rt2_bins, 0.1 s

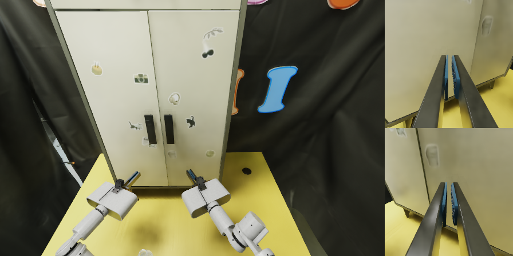R 580 1 323, 90 43 -7, 43 -90 -1, 5. L 578 228 318, 90 -43 -7, -43 -90 0, 4. Base. Camera 55 -1 938, 81 -2 -58, -2 -100 0

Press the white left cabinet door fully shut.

0 118 121 129 128 128 126 241 119 133 131 128 127 128 242 128 128 128
